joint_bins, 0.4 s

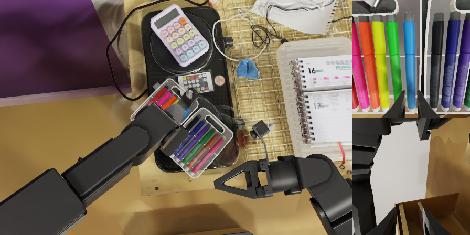R joints -36 19 20 -112 -111 -53 68, 395 -24 217, -1 97 -25, 0 -25 -97, 29. L joints 89 -22 -108 78 95 6 -65, 528 70 91, 9 -10 -99, -76 -65 0, 13. Camera 385 66 899, 21 -3 -98, -12 -99 0

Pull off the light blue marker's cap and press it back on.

128 128 128 128 128 128 128 76 128 128 128 128 128 128 128 38
